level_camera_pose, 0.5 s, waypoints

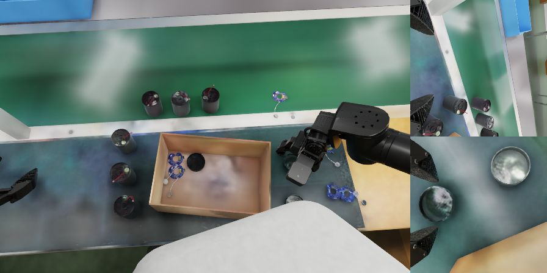R 283 848 256, 1 100 0, -86 0 51, 72. L -448 643 194, 21 60 77, 96 2 -28, 92. Camera 861, 0 93 38, 100 0 0
R571712314501600500414500551072 L388661298521560577596502472092

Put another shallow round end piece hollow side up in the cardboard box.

R571712314500600500414500551065
